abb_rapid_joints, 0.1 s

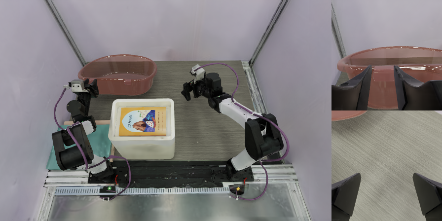R joints 19 89 56 9 -17 -7, 418 -111 164, 72 57 -39, 62 -79 0, 89. L joints 21 84 30 72 24 -8, 413 386 247, 96 -7 27, -8 -100 1, 33. Camera -172 7 948, 50 1 -87, -1 -100 -2
T_ROB_R: MoveAbsJ [19.3,89.4,56.2,8.8,-16.9,-7.5], vmax, fine, tool0;
T_ROB_R: g_MoveTo 88.9;
T_ROB_L: MoveAbsJ [21.3,84.1,30.0,71.6,24.4,-7.9], vmax, fine, tool0;
T_ROB_L: g_MoveTo 32.6;

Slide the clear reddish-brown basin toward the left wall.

T_ROB_R: g_MoveTo 89.0;
T_ROB_L: MoveAbsJ [21.1,82.2,30.6,57.0,25.0,-2.9], vmax, fine, tool0;
T_ROB_L: g_MoveTo 0.0;
